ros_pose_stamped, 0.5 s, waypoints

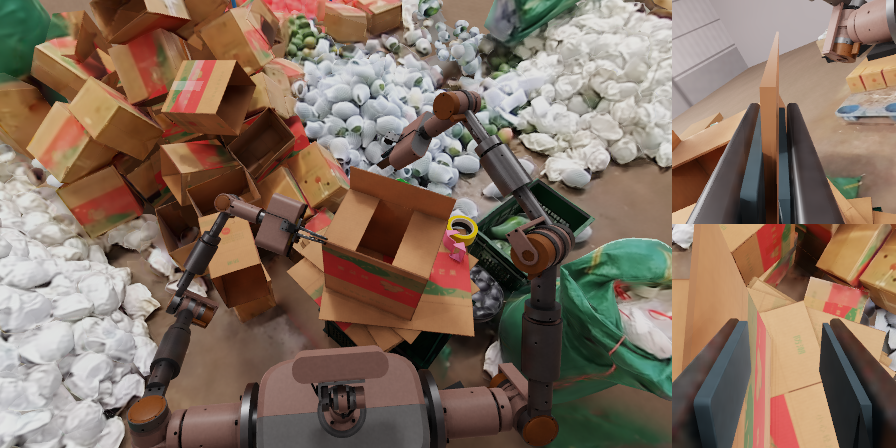R 611 -159 1165, 26 50 -82, 89 -46 0, 26. L 403 22 1111, -46 -89 1, -78 40 -47, 3. Camera -119 12 1940, 56 -3 -83, -6 -100 -1
right_pose: {position: {x: 0.6107, y: -0.1594, z: 1.1653}, orientation: {x: -0.817, y: -0.495, z: -0.252, w: 0.156}}
right_gripper: {position: 0.0263}
left_pose: {position: {x: 0.4031, y: 0.0221, z: 1.1110}, orientation: {x: 0.209, y: -0.673, z: 0.504, w: 0.499}}
left_gripper: {position: 0.0031}

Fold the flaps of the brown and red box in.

right_pose: {position: {x: 0.6032, y: -0.1540, z: 1.1501}, orientation: {x: -0.816, y: -0.495, z: -0.253, w: 0.157}}
right_gripper: {position: 0.0260}
left_pose: {position: {x: 0.4086, y: 0.0188, z: 1.1119}, orientation: {x: 0.239, y: -0.665, z: 0.480, w: 0.520}}
left_gripper: {position: 0.0181}
